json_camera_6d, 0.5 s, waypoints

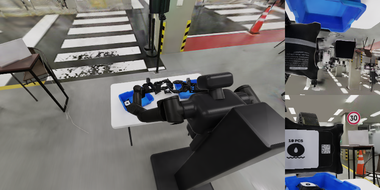R 267 -79 1178, -100 -5 8, 2 68 73, 98. L 259 -106 1206, 92 -19 35, 10 -73 -67, 64. Camera 1059, 0 -67 -75
{"right": {"position": [0.267, -0.079, 1.178], "rotation": [0.090, -0.731, 0.677, 0.019, 0.681, 0.732], "gripper": 0.098}, "left": {"position": [0.259, -0.106, 1.206], "rotation": [-0.384, -0.652, 0.653, 0.099, -0.733, -0.673], "gripper": 0.064}}

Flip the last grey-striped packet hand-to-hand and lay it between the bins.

{"right": {"position": [0.266, -0.077, 1.179], "rotation": [0.085, -0.731, 0.677, 0.022, 0.681, 0.732], "gripper": 0.049}, "left": {"position": [0.259, -0.106, 1.206], "rotation": [-0.384, -0.653, 0.653, 0.100, -0.732, -0.674], "gripper": 0.048}}
